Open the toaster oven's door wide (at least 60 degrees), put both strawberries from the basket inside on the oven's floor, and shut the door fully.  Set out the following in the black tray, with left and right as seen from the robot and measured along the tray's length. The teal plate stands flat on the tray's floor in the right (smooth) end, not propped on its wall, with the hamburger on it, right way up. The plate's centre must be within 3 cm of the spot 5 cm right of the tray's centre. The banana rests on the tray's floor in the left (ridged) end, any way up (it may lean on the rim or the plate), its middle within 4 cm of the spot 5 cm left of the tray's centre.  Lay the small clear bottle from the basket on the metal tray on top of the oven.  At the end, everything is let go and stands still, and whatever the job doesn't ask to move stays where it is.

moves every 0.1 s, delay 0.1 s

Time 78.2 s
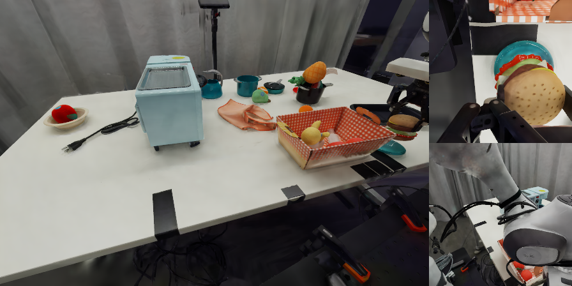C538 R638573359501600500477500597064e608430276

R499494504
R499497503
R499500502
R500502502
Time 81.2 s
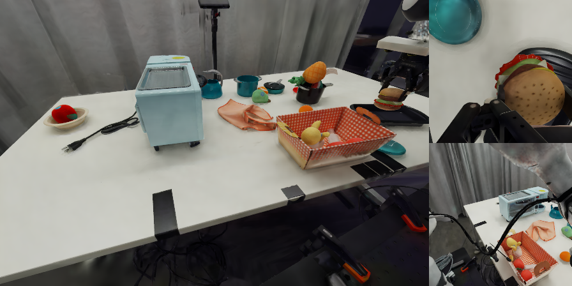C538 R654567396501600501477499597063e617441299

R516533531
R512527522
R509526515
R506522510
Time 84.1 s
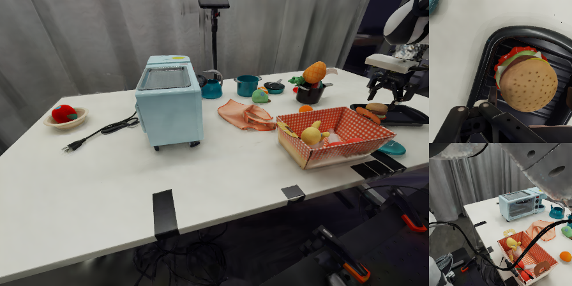C538 R659577405501600502477498597080e621449308

R463477443
R461492440
R462500442
R463502445499500500500
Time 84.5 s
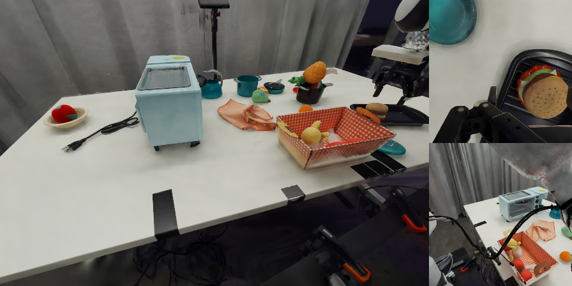C538 R651573391500600500476500597080e617441299

R465501449
R472498461
R476496466
R479495470
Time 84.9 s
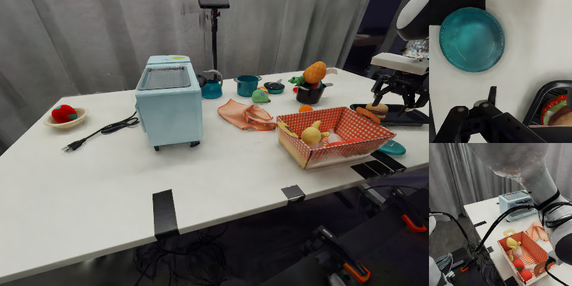C538 R644576381499600499475501597080e614437293

R481496473
R482496475
R483495479
R485495482
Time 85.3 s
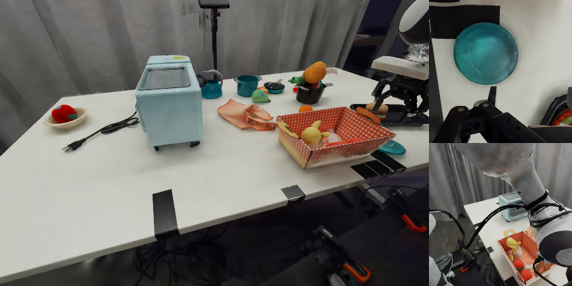C538 R640577375499600499475501597080e613436290

R486494484
R487495485
R487495485
R487495485
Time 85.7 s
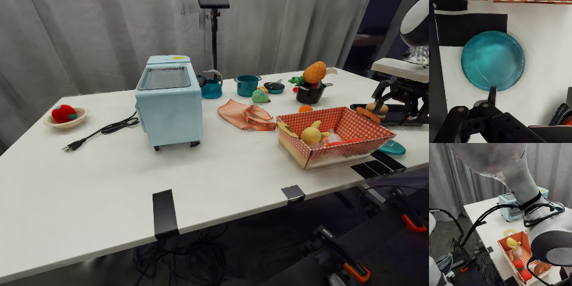C538 R639577372499600499475501597080e612435288

R488494488
R490494491
R491493493
R492493494
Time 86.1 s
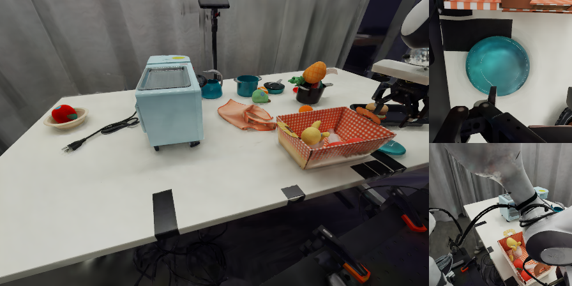C538 R638577370499600499475501597080e611434287

R492494495
R492494495
R493494495
R496495496
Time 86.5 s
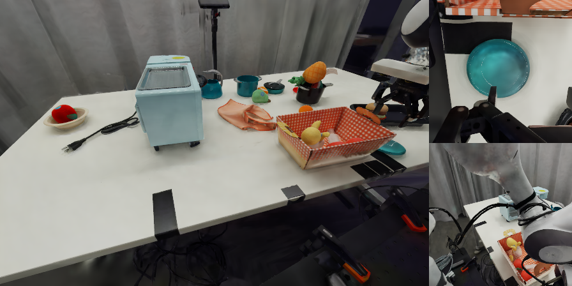C538 R636576370500600500476500597080e611434285

R499497497
R501499498
hold
R502502501
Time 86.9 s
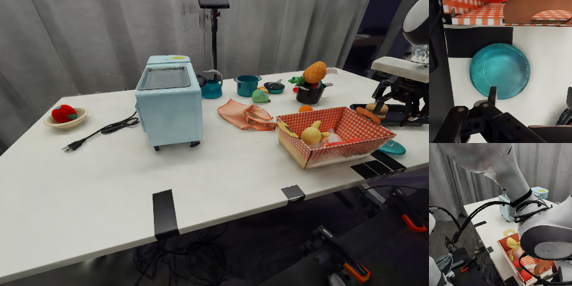C538 R635575369500600500476500597080e610433284

R502502501
R502502501
R502502501
R502502501
R502502501
R502502501
R502502501
R502502499500491500460
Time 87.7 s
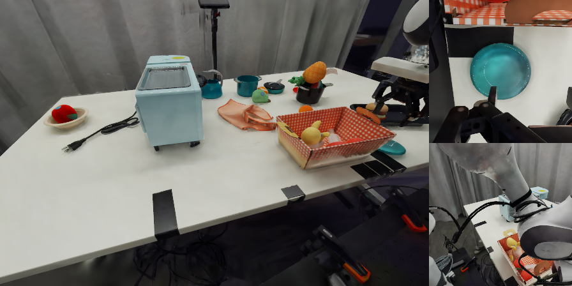C538 R635575369500600500476500597080e610433284

R502501498500483500460
R502500496500476500460
R501500495501473500470
R501500493501471500480
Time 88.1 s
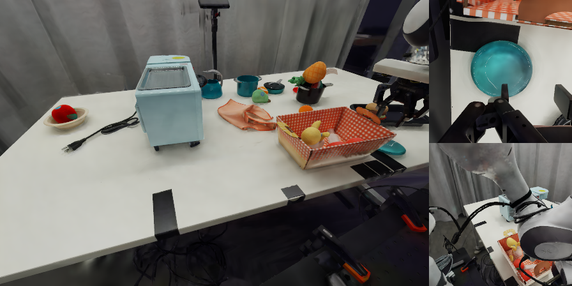C538 R636576368500600499459501591046e610433284

R500500491501470501490
R500499491501470501500
R499498491501470501500
R498497491501470501500
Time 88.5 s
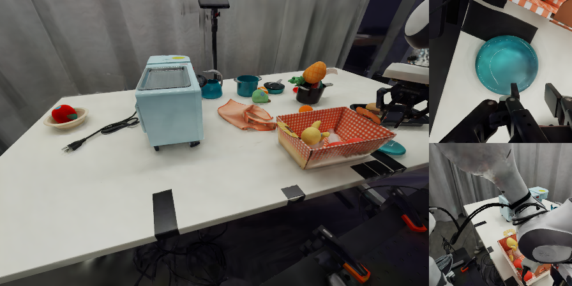C538 R636577366500600499435501576036e610433284

R497496490502470501500
R497495490502470501500
R497494490502470501500
R497494490502470501500
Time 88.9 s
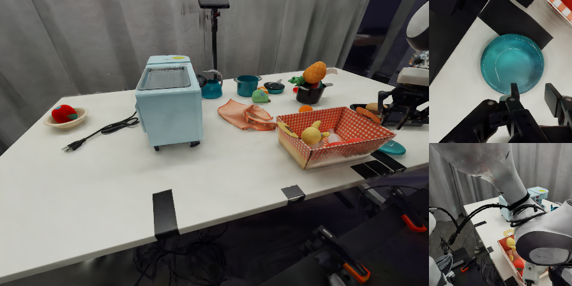C538 R636577364500600498416501554036e610433283

R497494490502471501500
R497494490502471501500
R497494490502471501500
R497494490502470501500
